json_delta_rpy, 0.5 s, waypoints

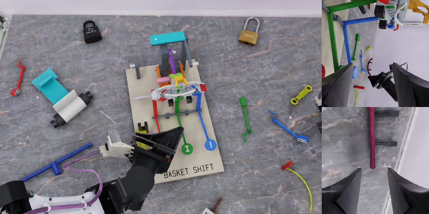R 292 -475 47, 60 -25 -76, 23 -86 46, 40. L 264 -18 141, 92 -34 -21, 15 -17 97, 60. Camera 5 6 868, 42 1 -91, 0 -100 -1

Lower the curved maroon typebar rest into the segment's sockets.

{"right": {"position": {"x": 7.8, "y": -2.5, "z": -15.4}, "rotation": {"roll": 0.3, "pitch": 0.5, "yaw": 0.0}, "grip": 0.46}, "left": {"position": {"x": 0.1, "y": 0.1, "z": 0.2}, "rotation": {"roll": -0.1, "pitch": 0.0, "yaw": 0.1}}}
